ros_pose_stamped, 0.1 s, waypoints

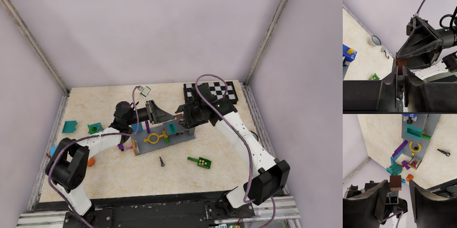R 327 -110 283, 49 28 -83, -81 -21 -55, 44. L 335 -70 283, 17 -98 10, -58 -2 81, 12. Camera -131 -43 983, 56 -3 -83, -6 -100 0
right_pose: {position: {x: 0.3273, y: -0.1101, z: 0.2828}, orientation: {x: -0.768, y: 0.569, z: -0.118, w: 0.269}}
right_gripper: {position: 0.0442}
left_pose: {position: {x: 0.3348, y: -0.0698, z: 0.2834}, orientation: {x: 0.655, y: -0.146, z: 0.285, w: 0.684}}
left_gripper: {position: 0.0116}

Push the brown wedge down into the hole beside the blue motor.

right_pose: {position: {x: 0.3156, y: -0.1190, z: 0.3060}, orientation: {x: -0.765, y: 0.570, z: -0.120, w: 0.276}}
right_gripper: {position: 0.0445}
left_pose: {position: {x: 0.3347, y: -0.0686, z: 0.2804}, orientation: {x: 0.658, y: -0.141, z: 0.279, w: 0.685}}
left_gripper: {position: 0.0000}
